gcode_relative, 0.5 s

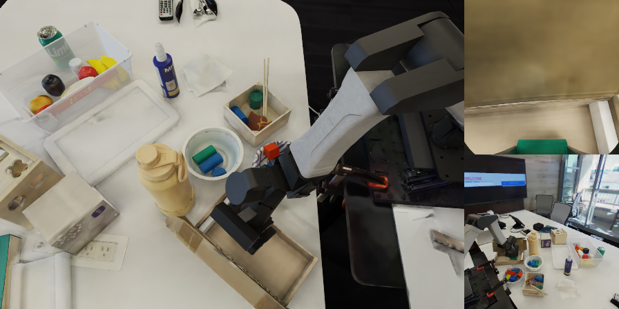R 404 196 32, 41 50 -76, 76 -65 -3, 56. Camera 424 341 723, 3 -45 -89, -100 -7 0

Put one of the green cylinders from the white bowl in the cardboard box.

G91 G1 X-0.3 Y-0.4 Z0.0 A0.1 B-0.1 C0.0 S44.7
